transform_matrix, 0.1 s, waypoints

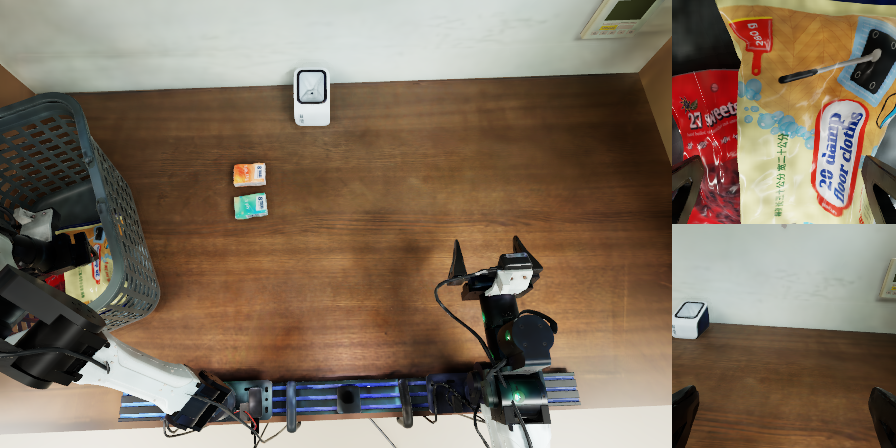R 244 -247 202, 100 0 -6, 0 -100 5, 95. L 268 555 89, 12 3 -99, 32 -95 1, 95. Camera 34 17 895, 35 0 -94, -3 -100 -1
right matrix: 0.061 0.001 0.998 0.244 0.053 -0.999 -0.002 -0.247 0.997 0.053 -0.061 0.202; gripper: 0.095
left matrix: 0.938 0.325 0.124 0.268 0.324 -0.946 0.029 0.555 0.127 0.013 -0.992 0.089; gripper: 0.095

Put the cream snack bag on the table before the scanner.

right matrix: 0.060 0.001 0.998 0.244 0.053 -0.999 -0.002 -0.247 0.997 0.053 -0.060 0.202
left matrix: 0.947 0.303 0.108 0.265 0.306 -0.952 -0.016 0.544 0.098 0.049 -0.994 0.068
